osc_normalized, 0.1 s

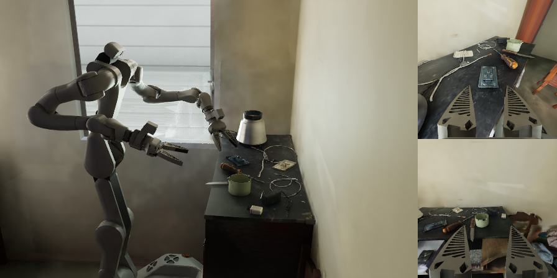R 357 -264 176, 94 -1 -35, -2 -100 -2, 119. L 529 190 53, 47 -62 -62, -79 -61 1, 97. Camera 614 -1771 814, -9 94 -34, 100 10 0

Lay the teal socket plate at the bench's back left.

[0.000, 0.000, 0.000, 0.000, 0.000, 0.000, -1.00, 0.015, -0.002, -0.004, -0.001, -0.005, -0.020, -0.62]
